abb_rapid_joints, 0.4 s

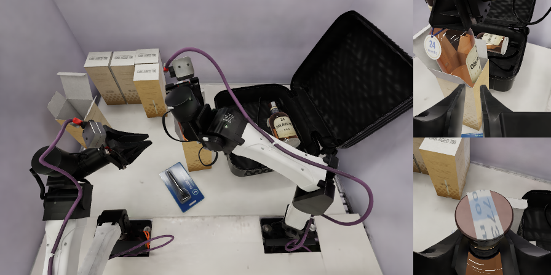R joints 64 102 115 -34 49 11, 311 62 395, 95 22 -24, 25 -96 10, 33. L joints 2 30 46 -4 60 -9, 177 165 377, 52 -85 11, -85 -53 0, 18. Camera -108 10 852, 52 -2 -85, -1 -100 1
T_ROB_R: MoveAbsJ [64.1,102.2,114.9,-34.3,49.2,10.7], vmax, fine, tool0;
T_ROB_R: g_MoveTo 33.0;
T_ROB_L: MoveAbsJ [1.5,30.2,45.5,-3.8,59.6,-9.3], vmax, fine, tool0;
T_ROB_L: g_MoveTo 18.0;

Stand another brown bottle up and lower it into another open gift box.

T_ROB_R: MoveAbsJ [64.0,102.6,116.0,-34.7,49.2,10.8], vmax, fine, tool0;
T_ROB_R: g_MoveTo 0.0;
T_ROB_L: g_MoveTo 18.1;
